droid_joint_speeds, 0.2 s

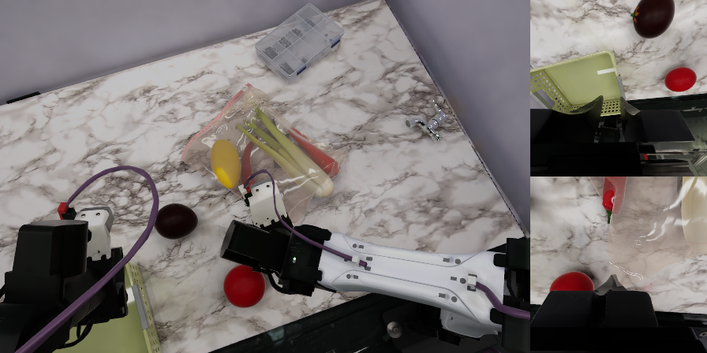R joints 54 97 60 -36 21 45, 222 -53 52, 44 2 -90, 9 -100 2, 0. L joints -22 75 66 -65 -7 -8, 226 234 164, 31 1 -95, -20 -98 -8, 36. Camera 143 -10 743, 31 -10 -95, -33 -94 -1

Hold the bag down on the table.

[-0.18, -0.23, -0.30, 0.14, -0.07, -0.20, 1.00, 0.34, 0.23, 0.27, 0.15, 0.42, 0.71, 0.59]
